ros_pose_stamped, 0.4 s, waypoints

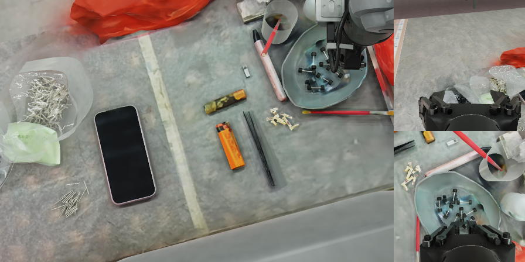R 368 -338 26, 0 0 -100, 96 -28 0, 16. L 291 331 220, 77 -21 -60, -25 -97 2, 89. Camera 110 -20 1092, 19 -5 -98, -26 -97 0
right_pose: {position: {x: 0.3675, y: -0.3382, z: 0.0255}, orientation: {x: -0.801, y: -0.599, z: 0.000, w: 0.000}}
right_gripper: {position: 0.0160}
left_pose: {position: {x: 0.2913, y: 0.3311, z: 0.2201}, orientation: {x: 0.887, y: -0.108, z: 0.444, w: 0.067}}
left_gripper: {position: 0.0894}

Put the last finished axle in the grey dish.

right_pose: {position: {x: 0.3647, y: -0.3399, z: 0.0704}, orientation: {x: -0.800, y: -0.600, z: -0.001, w: 0.000}}
right_gripper: {position: 0.0556}
